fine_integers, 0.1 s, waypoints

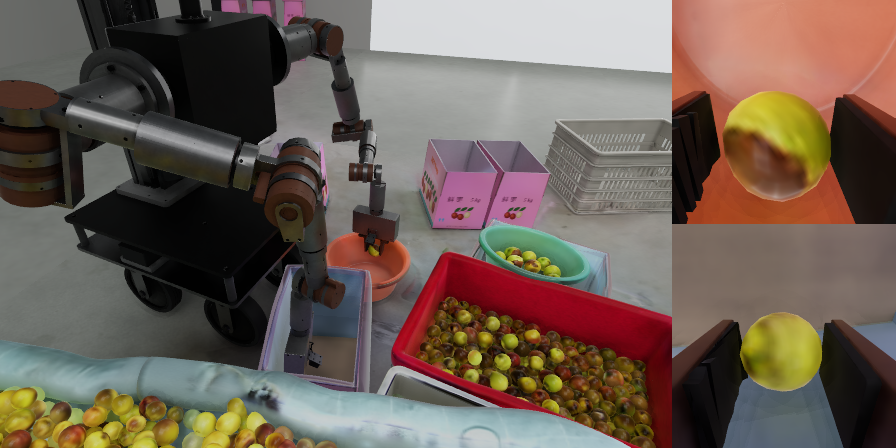R 400 -215 94, -3 -13 -99, 34 -93 12, 33. L 391 320 104, 1 0 -100, -100 0 -1, 43. Base. Camera 742 -725 952, -35 75 -56, 90 43 0
39975,-21497,9437,29668,5254,-743,3339,39111,31992,10379,-22235,22166,-89,4334,0,0,0

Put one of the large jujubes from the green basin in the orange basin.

40007,-21687,7980,29629,5285,-770,2795,38813,31925,8884,-22227,22220,-49,3729,-76,17,7
